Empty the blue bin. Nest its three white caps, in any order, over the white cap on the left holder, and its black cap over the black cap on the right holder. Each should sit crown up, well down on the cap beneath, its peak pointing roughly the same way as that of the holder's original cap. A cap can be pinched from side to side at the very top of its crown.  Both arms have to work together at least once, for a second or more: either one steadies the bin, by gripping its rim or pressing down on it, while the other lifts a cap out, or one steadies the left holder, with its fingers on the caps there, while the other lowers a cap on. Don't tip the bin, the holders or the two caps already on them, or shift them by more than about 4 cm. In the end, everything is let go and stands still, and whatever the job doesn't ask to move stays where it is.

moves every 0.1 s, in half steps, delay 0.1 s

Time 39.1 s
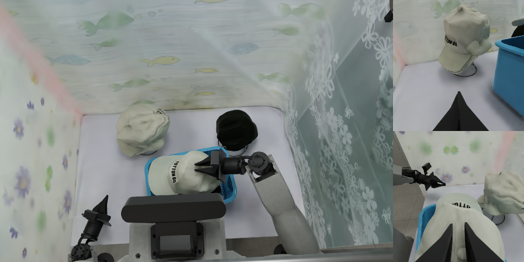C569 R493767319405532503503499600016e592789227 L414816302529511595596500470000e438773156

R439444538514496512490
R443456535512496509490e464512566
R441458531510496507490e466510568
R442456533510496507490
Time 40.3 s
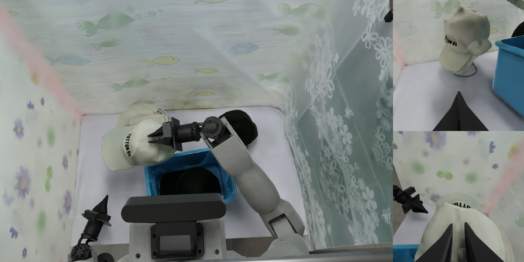C569 R460749337405531495488481598016e570790272 L414816302529511595596500470000e438773156

R434496539505484479490e471452611
R431480551507484480490e462444620
R435480556508484477490e457436619
R429482552508482477490e450432617
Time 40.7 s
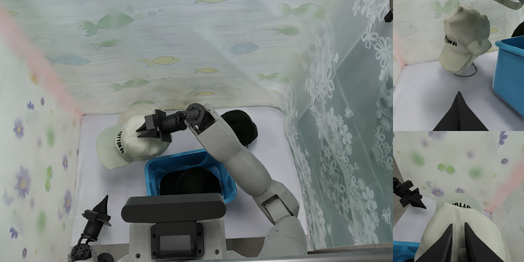C569 R449751343411544486476482595016e565783287 L414816302529511595596500470000e438773156

R423486554507484475490e442426613
R421488551507482475490e437422606
R425506543510488473490e442428590
R429524535510492470490e446436572
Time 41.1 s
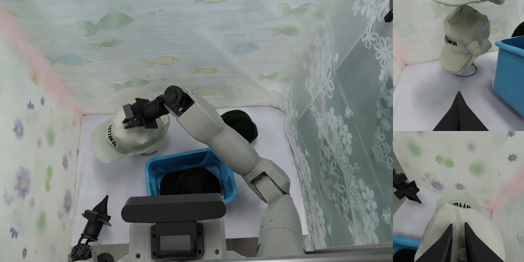C569 R437753351421558480465483592016e557772303 L414816302529511595596500470000e438773156

R445526521509494476490e457454549
R464534512509500478490
R475548506511504477490
R484548502508504481490
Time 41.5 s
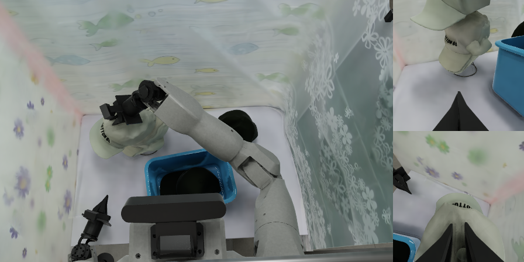C569 R428761354434573484460483590016e549765312 L414816302529511595596500470000e438773156

R489552508507504482490
R490556513511506477490
R493540510508504484490
R496528511506502488490
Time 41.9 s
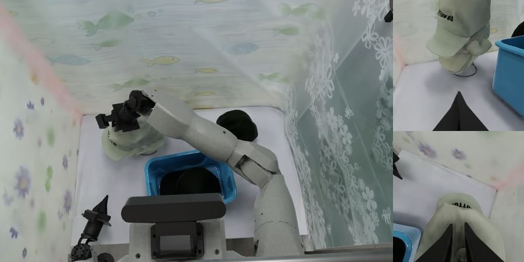C569 R426775354446583490460485591016e548763313 L414816302529511595596500470000e438773156

R502532516506504488490
R502534513506504488490
R506532511503504490490
R506526508502502493490
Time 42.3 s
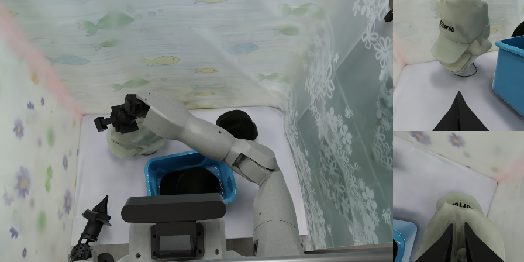C569 R427781357451587495461483590016e547762314 L414816302529511595596500470000e438773156

R508522507501502494490
R505512504
R505510504499500496490
R505512504
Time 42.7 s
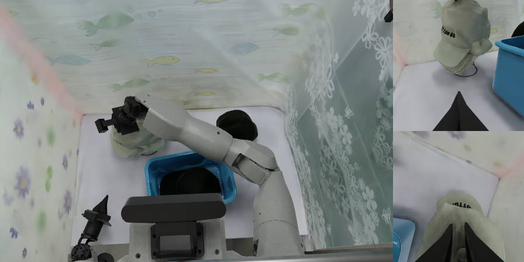C569 R427784358453588496460483590016e547762314 L414816302529511595596500470000e438773156

R505514504e493512490
R505514504500502497490e494514489
R506514505
R504512502
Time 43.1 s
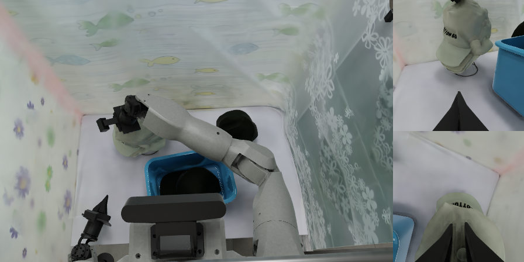C569 R428786359455589497460483590016e547763314 L414816302529511595596500470000e438773156

R501506502
hold
hold
hold
R502502499499500498536
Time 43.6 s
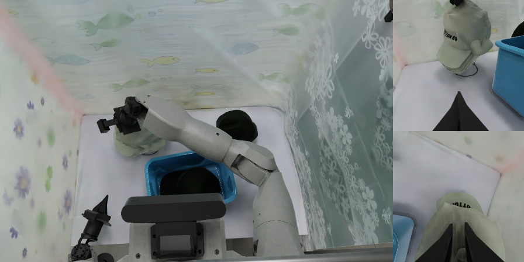C569 R428787359455589497460483590016e547763313 L414816302529511595596500470000e438773156

R502502499499500498536
R501500502500500500530
R500498500500500500510
hold
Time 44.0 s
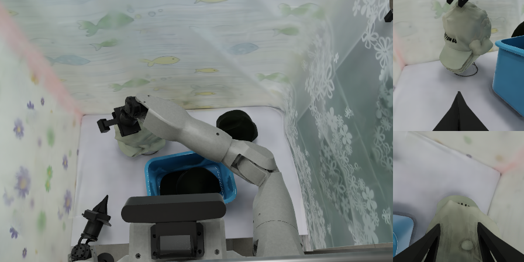C569 R429787359455589497460483590051e547763313 L414816302529511595596500470000e438773156

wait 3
R497472492500502503500
R495442484
R493426478502500506500
R493446488504500505500
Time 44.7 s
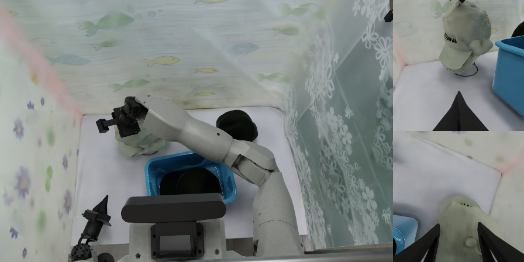C569 R428780356455589497462484591051e548763313 L414816302529511595596500470000e438773156

R519470486503504518500
R545484474501510532500
R567502463499512538500e579596399
R575520457497512537500e578600380
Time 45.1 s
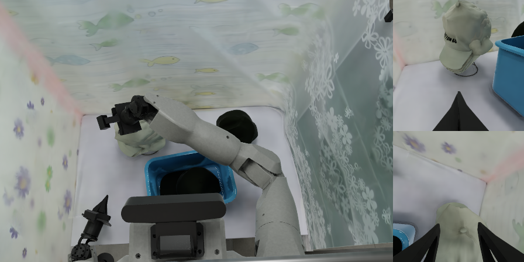C569 R433771355440580502470475592051e554768307 L414816302529511595596500470000e438773156

R574514455499512543500e574600365
R576502448501514549500e575596350
R583496448504516552500e579592334
R587498450504516552500e575582330
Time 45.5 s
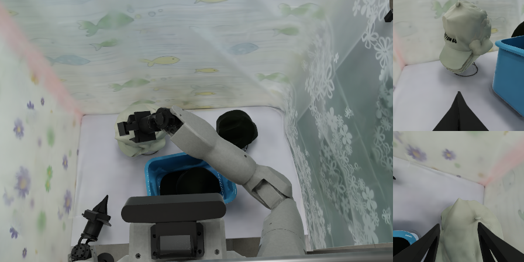C569 R441772350426567506481470593051e563781291 L414816302529511595596500470000e438773156

R579502456502514543500e565566350
R578504454501516544500e563558346
R565502460500512537500e551544370
R565502460500512537500e547538368
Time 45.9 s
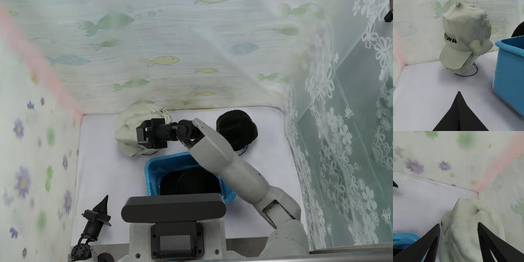C569 R451771346415550512493466594051e571789273 L414816302529511595596500470000e438773156

R551504467501510529500e536528394
R548504467500508527500e530522400 L525482504496510501536
R542504466499508526500 L550466507492518503536
R540504470498508524500 L560452507492524506527
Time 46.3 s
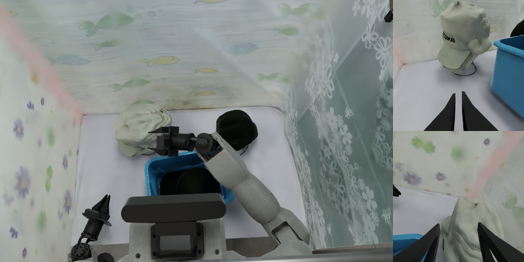C569 R460770341408533519507464593051e576793256 L418813304534514593594500466029e437773156

R522504479499504516500 L540470503495516504507
R525502479499504516500 L536472501494514505500e494498499
R533496481500506520500 L550468503489520506500e495502504
R543490481501508524500 L560452507491522504500
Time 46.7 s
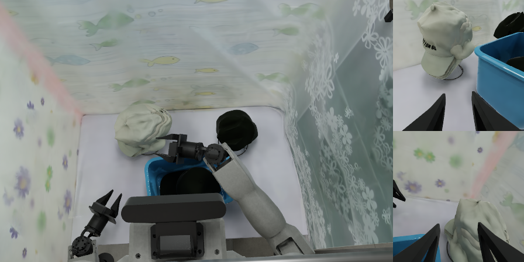C569 R467769338405519523516465592051e579795242 L427807304545522586588501453035e434773155

R525506479498504514500 L538468507496514501500
R529502476495504514489 L540476503495516504500
R546482478495508521489 L553474501493520508500e490508510
R560472480496510525494 L564464500494526509500e486512515
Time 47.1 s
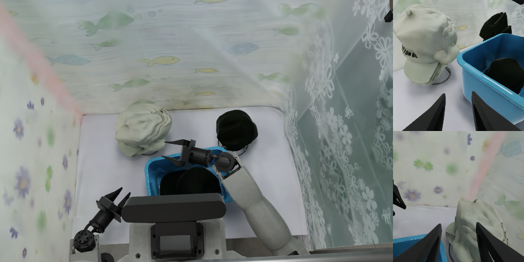C569 R475767335404507528524470592040e581794231 L437802304555528578582500442035e432773156

R533490481495504514500 L541470505500514503500
R533496478492504513500 L541482502498514504500
R550478480493508520500 L556486495496520508500
R567466480494512522500 L570482493496526511500
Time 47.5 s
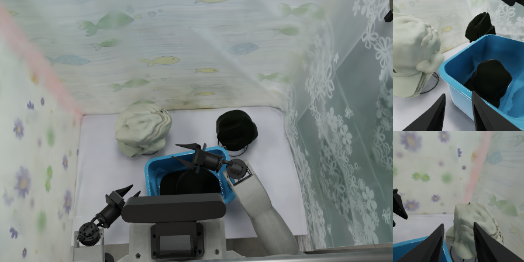C569 R485763333406496532532477592039e583793220 L448797304564532570574500433035e429775159

R536486481494506512500e515488456 L543482498499516506500e488510514
R531492477492504513500e513486458 L538490507499514506500e489518523
R549478479493506520500 L553498508496518508500
R570468483495510524500 L570498508494524509500
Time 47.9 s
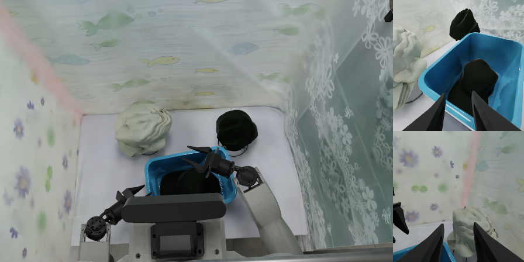C569 R495759330409486538540486591039e585790210 L460795304571536560565501424035e424778164

R563476474492510523500 L562506519496524511500
R559480471489510523500 L557516527497524512500
R560474473491508524500 L557522533497524512500
R562474476492508523500 L558526531494522512500
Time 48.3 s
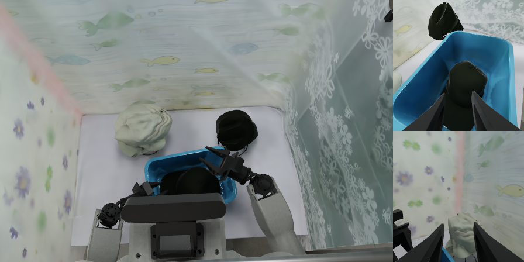C569 R508753326415474546548498588039e585787198 L474798308577544546550502413035e418785176

R561474477492510523500 L557526533494522512500
R555476477491508522500 L551522532497520512500
R534486482495504514500 L528514524499512508500
R526488485497504510500 L522510519498510507500
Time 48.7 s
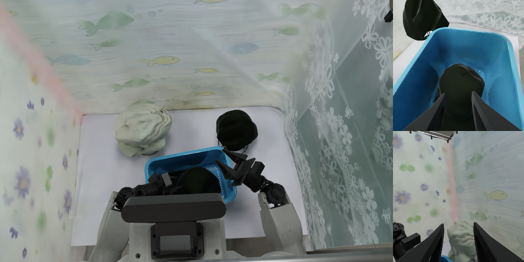C569 R520749322422465552552510585039e583784188 L485801313580550534538503407035e415792191

R529484489497506512500 L526516511495512506500
R528482487497504512500 L527520513495512506500
R523488491497504510500 L519508518499508506500
R518494491498502507500 L514508512499506506500
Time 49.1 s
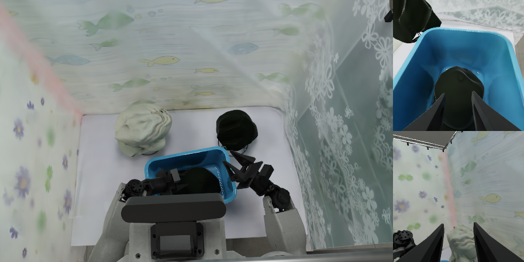C569 R525746320427461555554516583039e581782184 L491804316580554526530501405035e414794199

R514492492499502506500 L510508507498504504500
R512492493499502506500 L509510506498504504500
R512490493499502506500 L511510504498506504500
R512490493499502506500 L511510504498506504500
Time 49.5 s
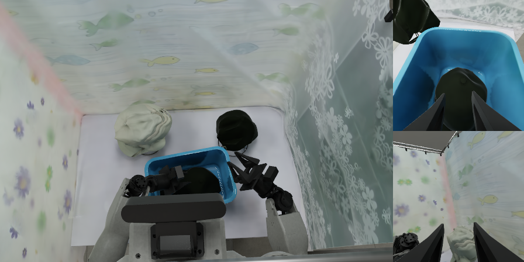C569 R528745320429459557555518582039e581781182 L493805316580556523528500404035e414795203

R512492493499502506500 L509506508
R506494495 L504506505
R500496497 L501504502
R499496498 L498504501e491498504
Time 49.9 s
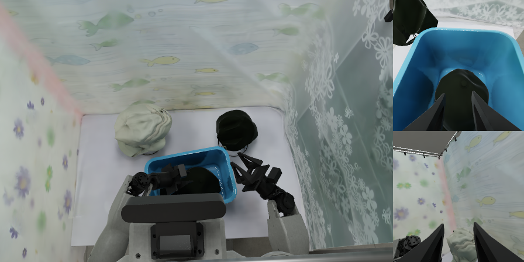C569 R530744319430458558555520581039e580780180 L494806318579557522526501404035e413796206

L499504498
L498504497
L497504500
hold
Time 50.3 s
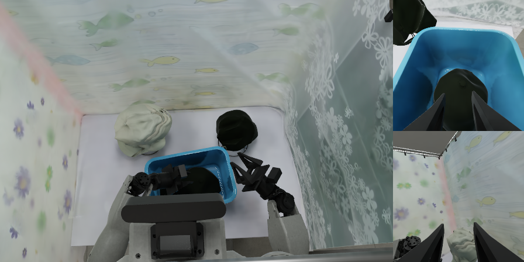C569 R529744319430458558555520581039e580780180 L494806317579557521526500403035e413796206

hold
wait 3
L512520499500514500500
L523542498500526500500
L527552503501530502500
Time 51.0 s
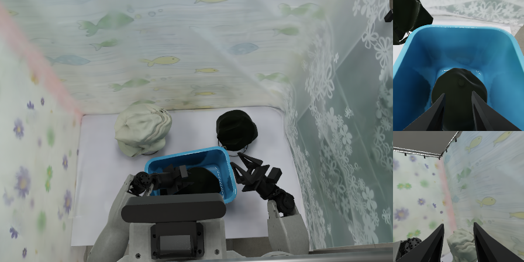C569 R529744319430458558555520581039e580780180 L497811316581557514517499402035e412796210

L525550507501528502500
L522538506501516502500
L518528507
L513512500502502499465
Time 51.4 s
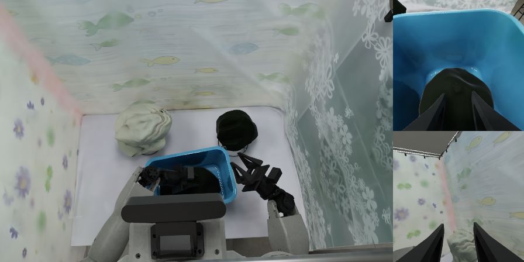C569 R529744319430458558555520581039e580780180 L501819317581558504505500400035e411797217

L506504498500502500465
L504500499500500500480
L506498501500500500485
L504498499500500500485
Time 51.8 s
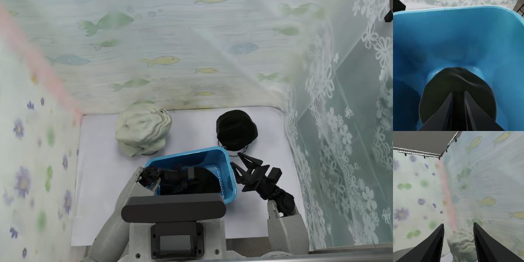C569 R529744319430458558555520581039e580780180 L501820317581558504505500400016e411797217

L504498499502500499485
L504480499
L501462502499500498490
L498438504497502490490
Re489504498 L496424505494504482490
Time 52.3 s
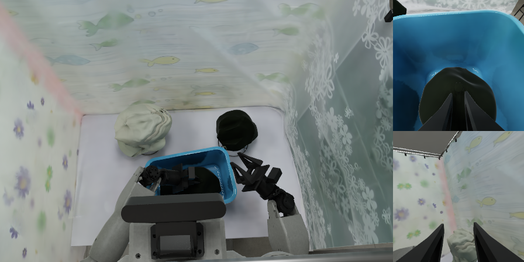C569 R529744319430457558555520581039e579780180 L502813316583555502504498400016e411797218

Re487504500 L495436506495502484490
L496436511495500484490
L494428509492502479490
L494424509493502478490
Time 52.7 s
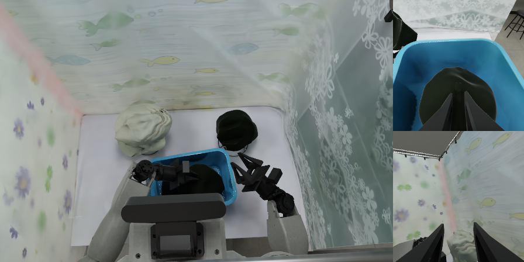C569 R530744319431456558555520581039e578781180 L500802317589545498502492400016e412798220

L494422515495502479490
L495420514493502478490e509504523
L495422516495502476490
L494424519498502477490
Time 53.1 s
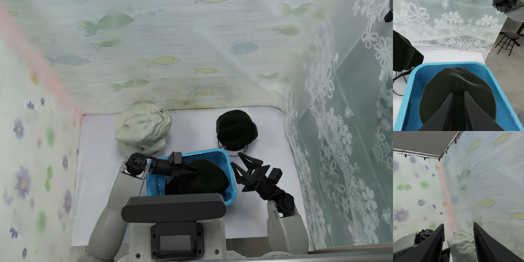C569 R530744319431457558555520581039e578781180 L499788320595531495499487401016e415799223

L497424522497502475490
L501426522497502475490
L501426524497502475490
Re487504500 L498426524495502474490e512502533
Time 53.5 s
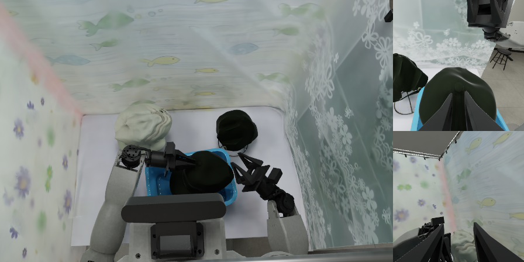C569 R530744319431457558555520581039e578781180 L498773324599515493495485401016e419799228

Re487504500 L498426524498502474490e508500534
L490430530497502475490
L482434536495502474490
L485438534497502475490
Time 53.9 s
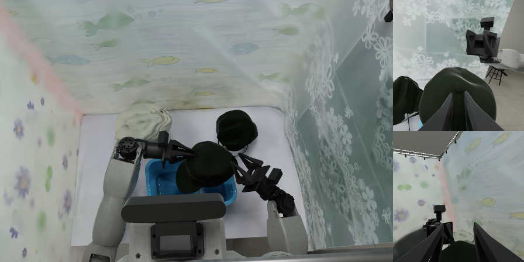C569 R530744319431457558555520581039e577781179 L496759330600496491491483402016e423800235

L481446539496502478490e507496540
L471448544494504475490e499494546
L465454551495502476490
R471508501496494501500 L464456552496500478490
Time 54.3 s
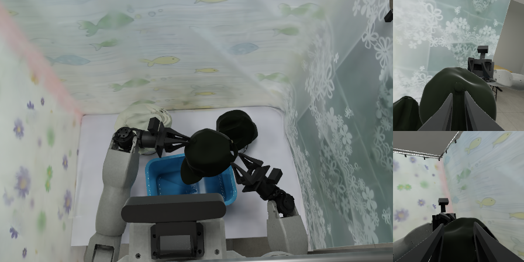C569 R530744319431457558555520581039e577781180 L491750338597479490486481403016e426799243

R444514502492488499500 L467454547497502475490
R435514503492486499500 L472454543495504476490e499492543
R465504506496492501500 L484470529496502485490e484492529
R475504506496494501500 L482478523498500491490
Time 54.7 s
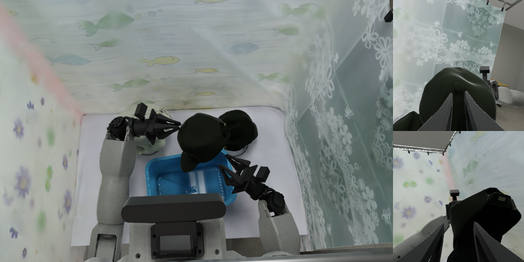C569 R519746318426459554548525584039e576783182 L487742346593464489481480404016e428798250

R472508506494494499500 L478480524499500488490
R470508503494494499500 L478478524498502487490
R478504504497496500500 L487482520497502490490e489494518
R484504505497496500500 L491480514498502491490e482494516
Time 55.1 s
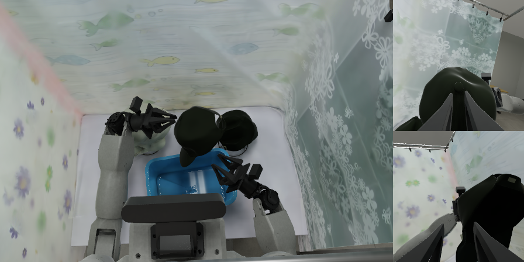C569 R514747318424461552545527585039e576784184 L482739351590457490480479404016e427797253

R485504506 L490484510
R486506505497498500500 L487488512499500496490
R488506504497496500500 L486488511500500493490
R488506504 L488488511500500493490
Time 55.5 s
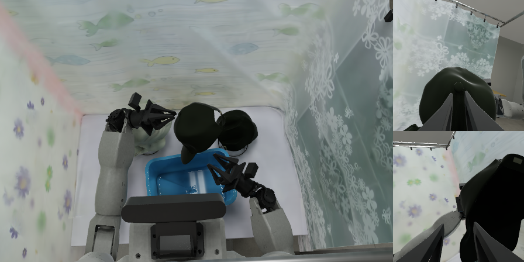C569 R510747319423462551542528586039e576785186 L482737352589455490478479405016e426796256

R489506506497498500500e493506508 L492488509e484496509
R494504505 L494490505e483496508
R501502504 L494494502
R502502503 L496498501
